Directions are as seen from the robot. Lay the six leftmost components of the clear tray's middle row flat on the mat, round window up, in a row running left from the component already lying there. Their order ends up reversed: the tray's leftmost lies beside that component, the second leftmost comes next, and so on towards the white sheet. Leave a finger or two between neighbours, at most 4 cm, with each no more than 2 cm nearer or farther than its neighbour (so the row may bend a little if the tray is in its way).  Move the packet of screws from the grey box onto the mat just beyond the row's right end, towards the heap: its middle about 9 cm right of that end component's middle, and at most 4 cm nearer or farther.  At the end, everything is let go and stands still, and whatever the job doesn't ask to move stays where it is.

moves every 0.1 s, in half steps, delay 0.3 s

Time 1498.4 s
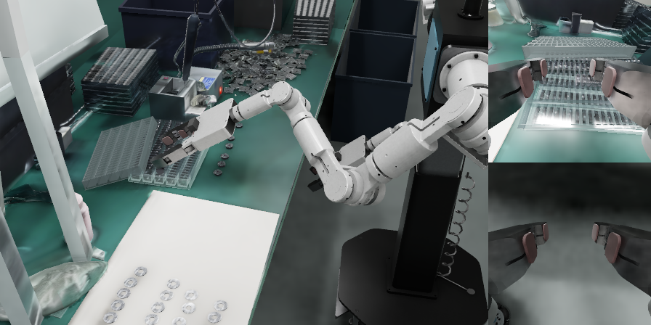C536 R576900771427567515519499598101e710772723 L436776642418556515515496599101e565747561 E500528

L498486500
L496486501
L496486501
L498486500
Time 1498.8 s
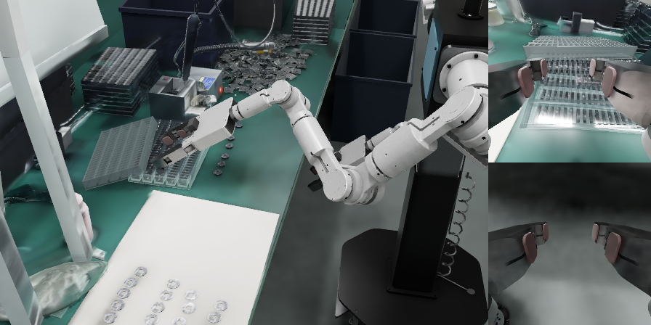C536 R576900771427567515520499598101e710772723 L436776642419557514514496599101e564747561 E500528

L502492500
L504496501
L504498501
L506498501
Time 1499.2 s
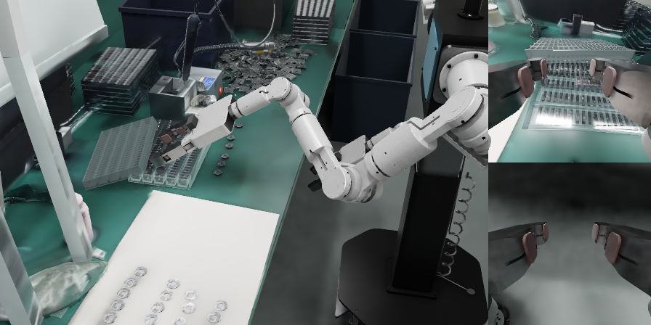C536 R576900771427567515520499598101e710772723 L436773641419557514514495599101e564746561 E500528

hold
L502498500
L504500499
L506500499
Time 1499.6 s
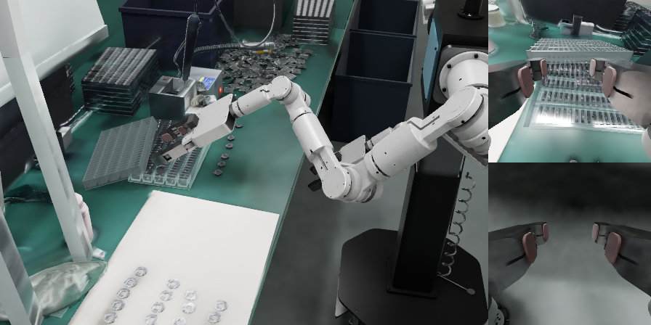C536 R576900771427567515520499598101e710772723 L437773642419557514514495599101e564746561 E500528

L506500499
L504500499
L504500499
hold
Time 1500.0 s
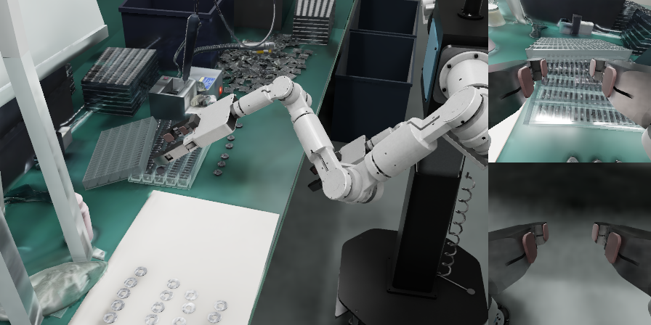C536 R576900771427567515520499598101e710772723 L438773642419557515514495599101e564746561 E500528

hold
hold
hold
L500500500
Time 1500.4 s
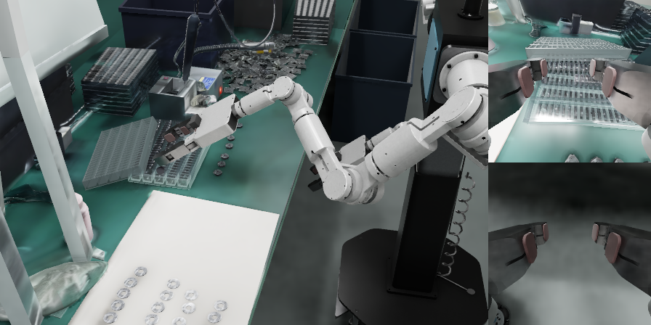C536 R576900771427567515520499598101e710772723 L438773642419557515514495599101e565747561 E500528

L500504498
L502504498
L500504498
L500506500
L500506500
L500504500
L500504500
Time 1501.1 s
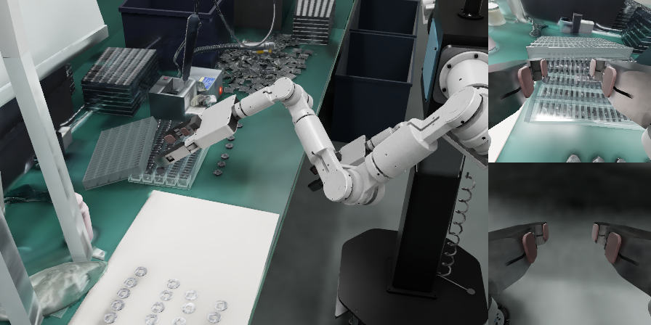C536 R576900771427567515520499598101e710772723 L439774641419557514514495599101e565747561 E500528

L500506500
L500506500
hold
L500504500
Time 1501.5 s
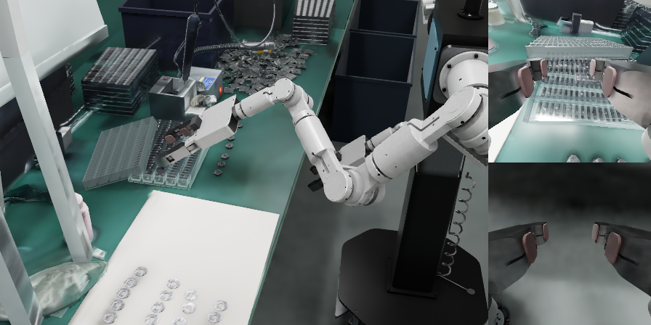C536 R576900771427567515520499598101e710772723 L439774642419556515515495599101e565748561 E500528

L500504500
hold
hold
hold
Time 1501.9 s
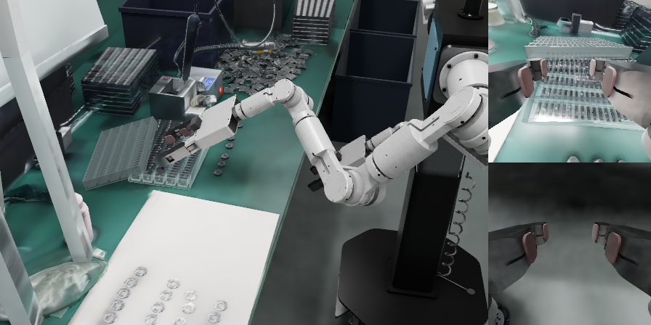C536 R576900771427567515520499598101e710772723 L438774642418556515515495599101e565748560 E500528

hold
L498504500
L498508500499500496500
L496504501
L496500499499498496500
L496502499499500494500
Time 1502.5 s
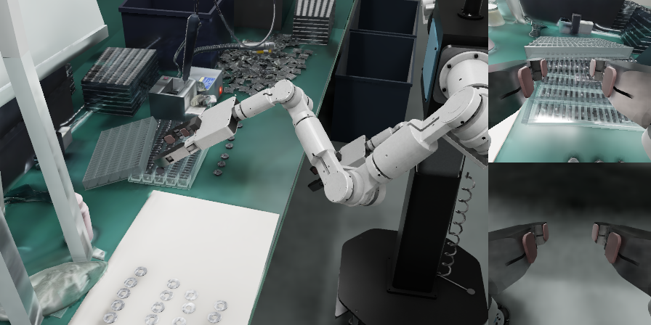C536 R576900771427567515520499598101e710772723 L438775642419556515515496599102e565747561 E500528

L496500503499500494500
L496500501
L496500503501500496500
L496502501
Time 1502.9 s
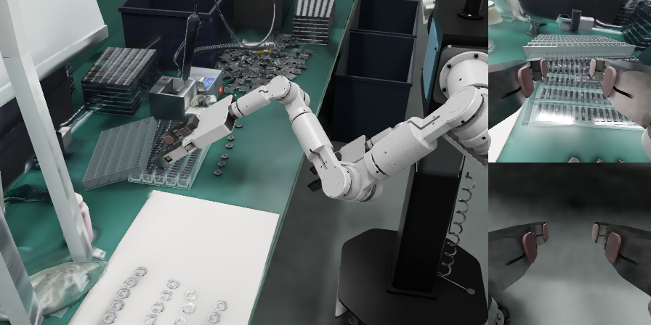C536 R576900771427567515520499598101e710772723 L437775642421559514515497599101e563745562 E500528

L496500499e491488494
L498504500e491490494
L496502499
hold
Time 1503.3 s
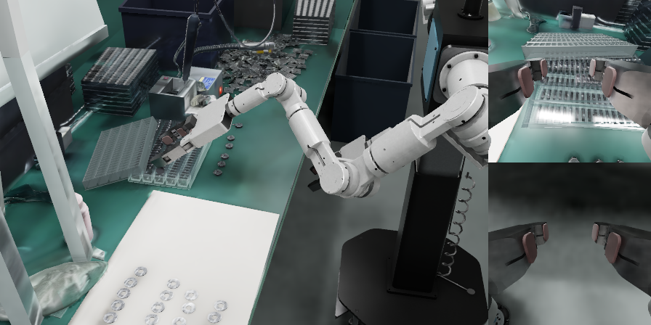C536 R576900771427567515519499598101e710772723 L436775642422561514515495599102e562743563 E500528

hold
L502500500
L504498499
hold
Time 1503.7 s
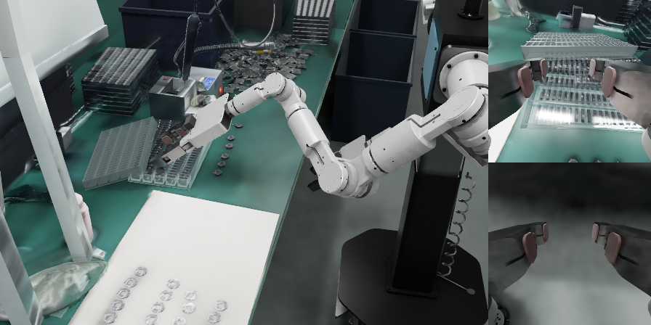C536 R576900771427567515519499598101e710772723 L436776642422561514514495599101e561742562 E500528

hold
L498502500
L496502501
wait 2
L502500500
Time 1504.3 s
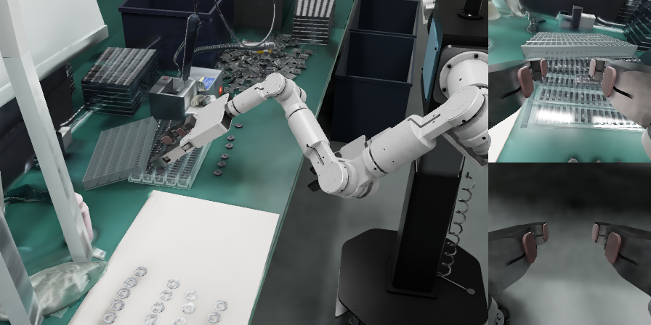C536 R576900771427567515519499598101e710772723 L436776642422561514514495599101e561742562 E500528

L502498500
hold
hold
hold
L498502500
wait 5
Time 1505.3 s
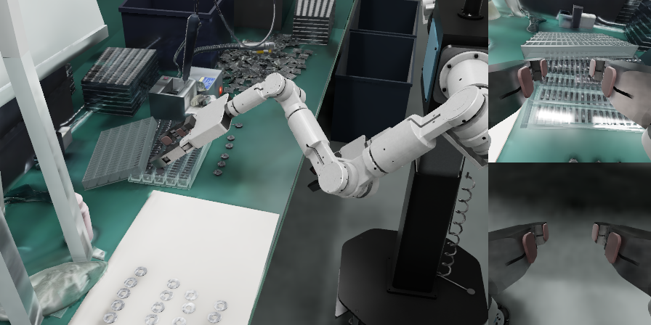C536 R576900771427567515519499598101e710772723 L436776642422561514514495599101e561742562 E500528

hold
L502498502
L504496501
L502492500
L500490500
L498488500
L498486500
L498486500
L496486501
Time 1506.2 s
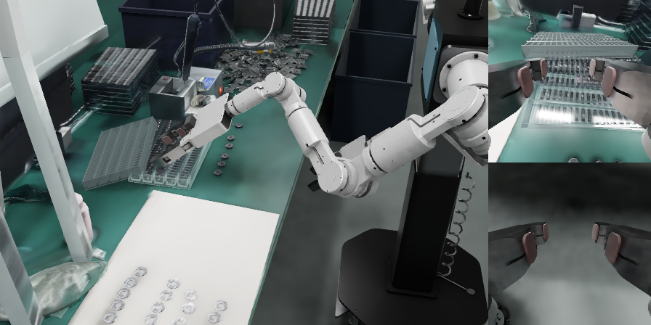C536 R576900771427567515520499598101e710772723 L436776642423562514514496599101e561741562 E500528

L496486503
L498486500
L502492500
L504496501498500502500
